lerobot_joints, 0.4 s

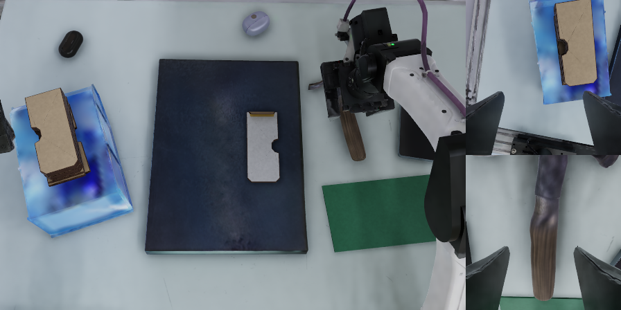R joints 11 123 95 -43 1 2, 448 -219 47, 33 5 -94, 16 -99 0, 70. L joints 10 69 85 -66 -2 -2, 266 359 293, 64 14 -76, 22 -98 0, 84. Camera -4 2 880, 39 1 -92, 2 -100 0
{"right_j1.pos": 11.2, "right_j2.pos": 122.9, "right_j3.pos": 95.4, "right_j4.pos": -43.3, "right_j5.pos": 0.7, "right_j6.pos": 1.9, "right_grip.pos": 82, "left_j1.pos": 9.9, "left_j2.pos": 68.8, "left_j3.pos": 85.3, "left_j4.pos": -66.4, "left_j5.pos": -2.1, "left_j6.pos": -1.6, "left_grip.pos": 99}

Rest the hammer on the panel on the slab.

{"right_j1.pos": 10.9, "right_j2.pos": 125.5, "right_j3.pos": 93.3, "right_j4.pos": -39.5, "right_j5.pos": 0.4, "right_j6.pos": 1.7, "right_grip.pos": 82, "left_j1.pos": 9.9, "left_j2.pos": 68.8, "left_j3.pos": 85.3, "left_j4.pos": -66.4, "left_j5.pos": -2.1, "left_j6.pos": -1.6, "left_grip.pos": 98}
